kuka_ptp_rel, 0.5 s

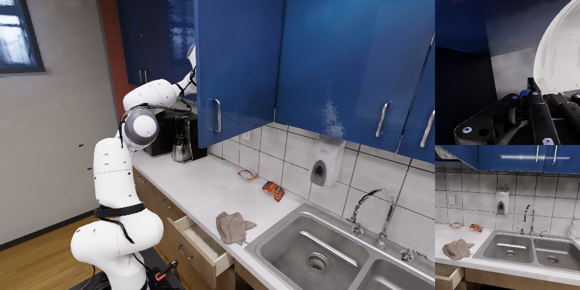R joints -114 -29 108 -64 0 139 37, 773 158 929, 89 -26 -37, 33 93 15, 5. Camera -136 -599 1048, 62 69 -38, 75 -67 0

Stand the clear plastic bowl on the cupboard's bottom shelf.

PTP_REL {A1 -9.89, A2 -6.07, A3 4.17, A4 10.17, A5 5.03, A6 -2.12, A7 -0.82}
GRIP(35.3)
